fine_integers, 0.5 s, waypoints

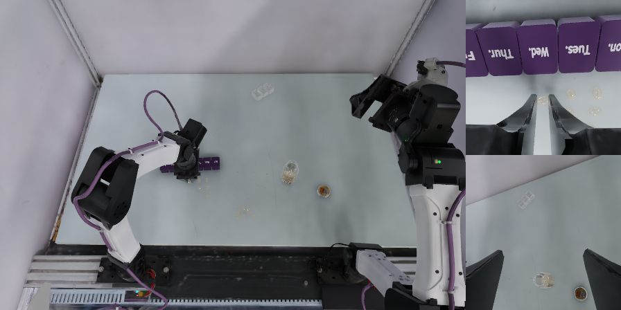R 303 -293 382, 95 5 -32, -8 -92 -37, 85. L 291 171 21, 28 3 -96, 0 -100 -3, 12. Camera -177 14 963, 51 2 -86, 1 -100 -1
30297,-29323,38155,-23202,4146,-16464,8500,29114,17103,2078,-30824,-7,-4433,1162

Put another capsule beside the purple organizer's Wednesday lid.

30299,-29333,38170,-23201,4147,-16475,8500,29603,16845,2180,-30986,215,-4581,0
